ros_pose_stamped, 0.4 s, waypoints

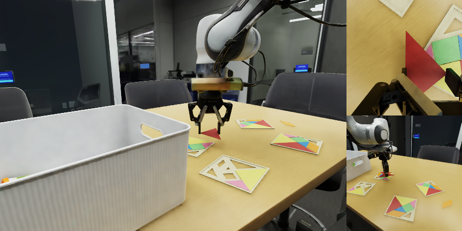R 537 138 49, -2 2 -100, 54 84 0, 59. Camera 26 535 273, 86 -45 -26, -47 -88 -2
pose: {position: {x: 0.5369, y: 0.1379, z: 0.0485}, orientation: {x: -0.282, y: -0.959, z: -0.005, w: 0.013}}
gripper: {position: 0.0590}

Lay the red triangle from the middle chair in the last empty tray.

pose: {position: {x: 0.4536, y: 0.1456, z: 0.0517}, orientation: {x: -0.022, y: -1.000, z: -0.002, w: 0.001}}
gripper: {position: 0.0184}
